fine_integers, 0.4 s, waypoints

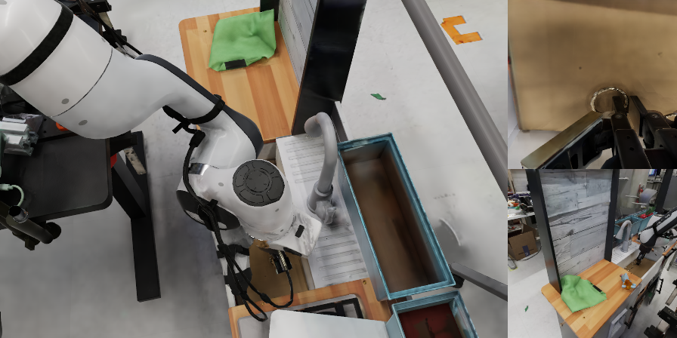R 619 -335 80, 11 -1 -99, -17 99 -3, 14. Camera 543 -573 941, 6 45 -89, 99 -16 -1
61897,-33517,7980,-2542,30223,-320,1359

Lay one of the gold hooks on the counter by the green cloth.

61567,-33229,8829,-2609,30281,-389,0
